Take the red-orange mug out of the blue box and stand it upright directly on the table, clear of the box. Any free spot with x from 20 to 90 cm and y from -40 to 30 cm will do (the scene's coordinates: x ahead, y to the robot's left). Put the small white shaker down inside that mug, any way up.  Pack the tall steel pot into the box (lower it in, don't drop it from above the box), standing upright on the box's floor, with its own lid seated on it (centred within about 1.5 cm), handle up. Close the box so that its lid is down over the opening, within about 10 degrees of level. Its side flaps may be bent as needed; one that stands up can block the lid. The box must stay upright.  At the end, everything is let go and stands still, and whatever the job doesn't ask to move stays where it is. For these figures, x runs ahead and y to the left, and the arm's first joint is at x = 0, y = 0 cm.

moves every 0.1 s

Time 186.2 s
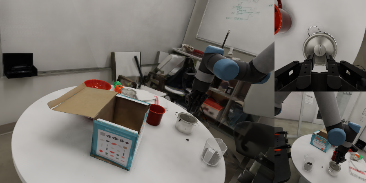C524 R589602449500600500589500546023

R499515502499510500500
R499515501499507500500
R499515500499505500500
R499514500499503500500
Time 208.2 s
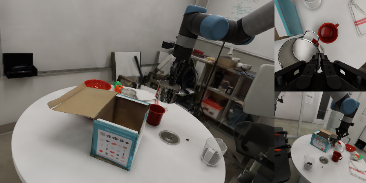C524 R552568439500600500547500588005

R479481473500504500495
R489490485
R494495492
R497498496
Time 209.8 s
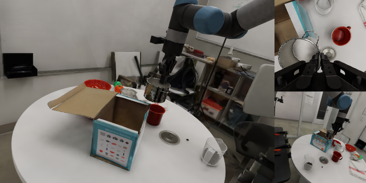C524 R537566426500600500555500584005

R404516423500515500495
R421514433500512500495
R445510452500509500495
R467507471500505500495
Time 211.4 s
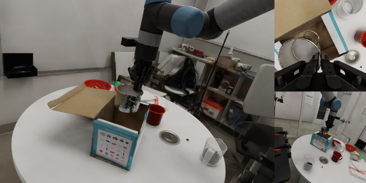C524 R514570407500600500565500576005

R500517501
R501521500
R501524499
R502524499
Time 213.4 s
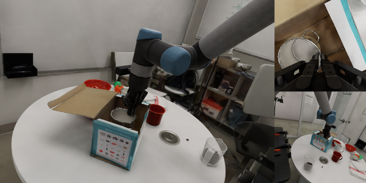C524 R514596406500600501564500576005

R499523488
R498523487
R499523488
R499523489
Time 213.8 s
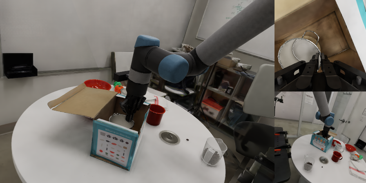C524 R513602403500600501564500576005

R499523491
R500524493
R500524495
R501525496
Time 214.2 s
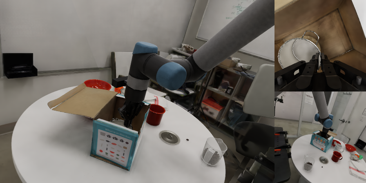C524 R513606402500600501564500576005

R501523497
R501521497
R501516497
R501511498
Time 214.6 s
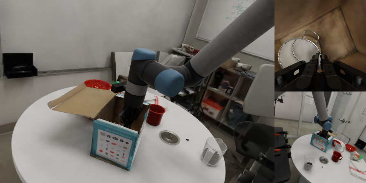C524 R513612401500600500564500576005

R501507498
R501504498
R501503498
R500502498
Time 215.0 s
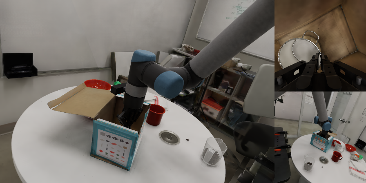C524 R513613401500600500564500576005

R500502498499500500514
R500501499499500500511
R500495499499500500511
R500488499500500500511
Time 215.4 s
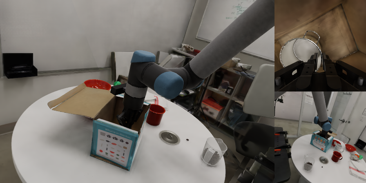C524 R513613401500600500564500576014

R500482500
R500477500
R499475500
R499473500
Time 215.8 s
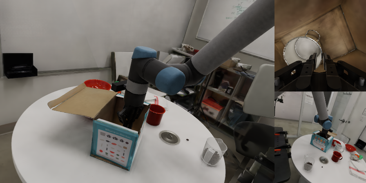C524 R513609401500600500564500576016

R498473500
R497472500
R496472499
R494472499
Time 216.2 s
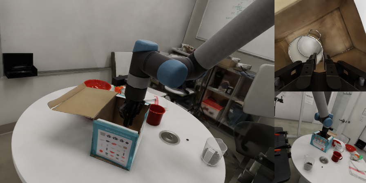C524 R513604400500600500564500576016

R493472500
R493471500
R492471500
R493471500
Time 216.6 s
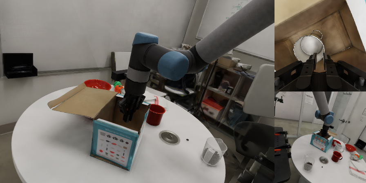C524 R511598400500600500564500576016

R492471500
R493471499
R493471500500500500508
R494471500500500500508
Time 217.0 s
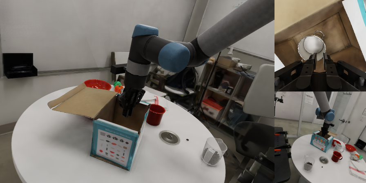C524 R510593399500600499564500576016

R495471501500500501508
R496471501501500501508
R500472503501501501500
R503473504
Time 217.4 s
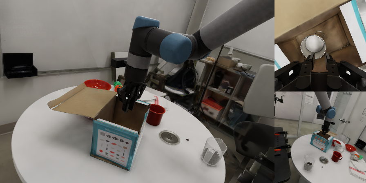C524 R509587399501600499565500576024

R508475506501503501500
R512477508501504501500
R515479509500505500500
R517480510500505500500
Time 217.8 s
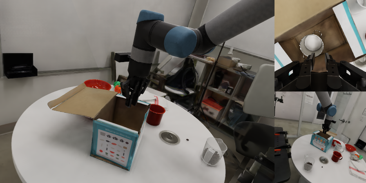C524 R512582400500600500567500575024

R518481510500505500500
R519482510500505500500
R519482510500505500500
R520483510500505500500
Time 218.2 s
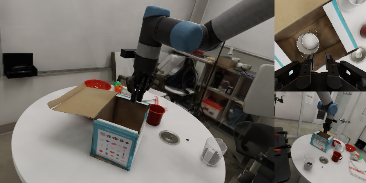C524 R516578402500600499569500572024

R520483510500506500500
R520483510501506501500
R519483509501506501500
R519483509501505501500
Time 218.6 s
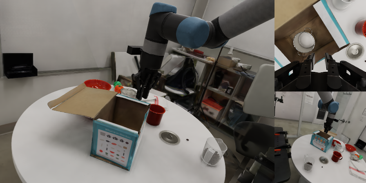C524 R520576404500600500572500569024

R519483509500505500500
R519483509500505500500
R519483509500505500500
R520483510500505500500
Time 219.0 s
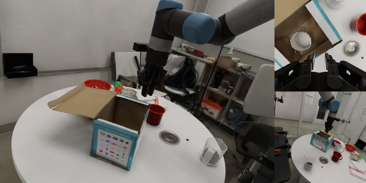C524 R524572406500600500575500566024

R520483510500505500500
R520483510500505500500
R520483510500506500500
R520483509501506500500
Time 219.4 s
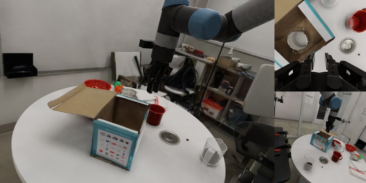C524 R529569409500600499578500563024

R515486507501504500500
R511489505
R507493503
R504495502
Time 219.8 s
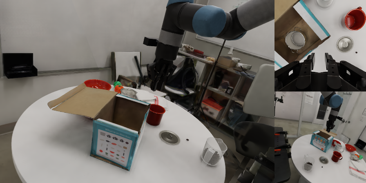C524 R532566410500600500580500561024

R503496501
R502497501
R501498501
hold
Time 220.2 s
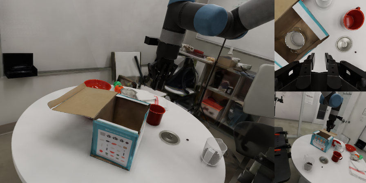C524 R532566410500600500580500560023

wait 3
R503508504
R513528515
R529557528
R548588539
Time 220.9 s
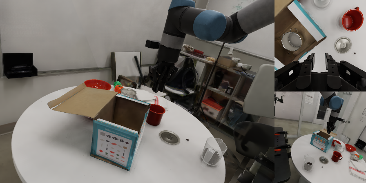C524 R535571414500600500580499560024

R566613543
R556595534
R565601529
R568600521
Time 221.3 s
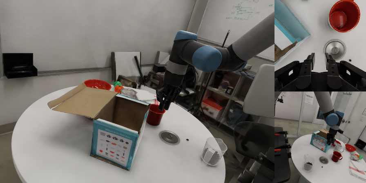C524 R550595423500600501580499560024

R568596514
R557580508
R540556503
R524534500
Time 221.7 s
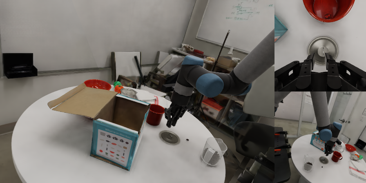C524 R563613427500600501580499560024

R513519499
R506510498
R503506498
R501504498
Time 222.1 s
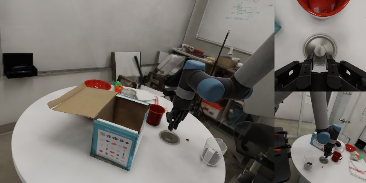C524 R566617427500600500580499560024

R501503499
R500502499
hold
hold
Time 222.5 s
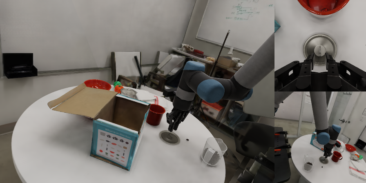C524 R566618426500600500580500560024

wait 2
R500504500
R500508500
R500513501
R500516501
R500517501
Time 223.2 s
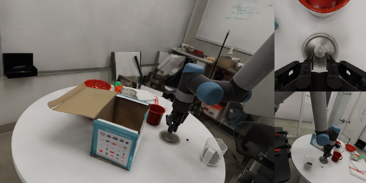C524 R566620426501600500580500560024

R500517502
R500513502
R500512502
R500512502
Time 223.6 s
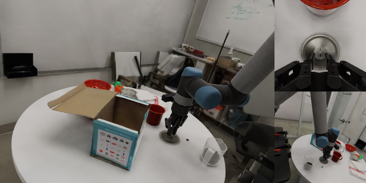C524 R566624426501600500580500560024

R500510502
R500507502
R499505502
R499502502
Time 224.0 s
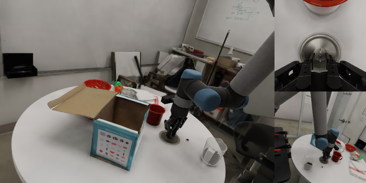C524 R566626426501600500580500560024

R499501502
R499500502
R499500502
R499500502
hold
R500500501500500501476
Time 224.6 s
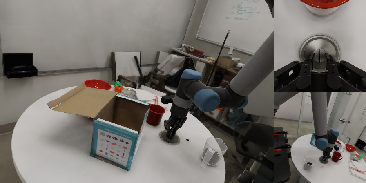C524 R566627426500600500580500560024

R500500500500500501476
R500496500500500500476
R500492500
R501488499500500500488
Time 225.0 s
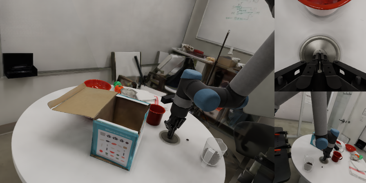C524 R566626427500600500580500560003

R501485499
R501482499
R501481499
R501485499
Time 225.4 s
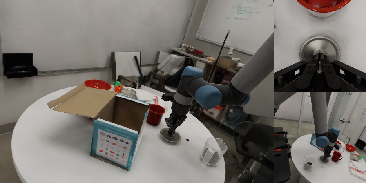C524 R566623427500600500580500560003

R501489499
R501493499
R501495499
R501497499
